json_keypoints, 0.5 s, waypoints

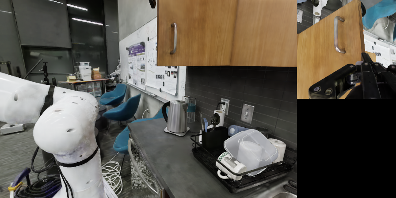R 245 -50 697, 73 34 -60, -40 92 3, 0. Camera -98 -408 519, 65 72 -24, 74 -67 -1
{"arm": {"points": [157.5, -90.3, 768.6, 249.1, -59.0, 696.9, 240.9, -40.4, 697.4]}}

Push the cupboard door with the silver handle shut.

{"arm": {"points": [240.8, -107.4, 771.9, 329.9, -72.5, 698.9, 321.0, -54.6, 699.3]}}
